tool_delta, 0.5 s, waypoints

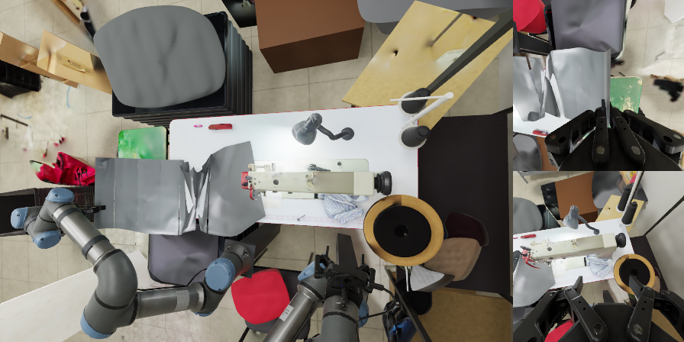R 25 761 -223, 7 88 47, 99 0 -16, 87. L -1060 943 -166, 18 98 0, -98 18 1, 5. Camera 1175, -29 96 1, 96 29 0

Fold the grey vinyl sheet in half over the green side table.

R500500500500500500501 L498502470499500500496
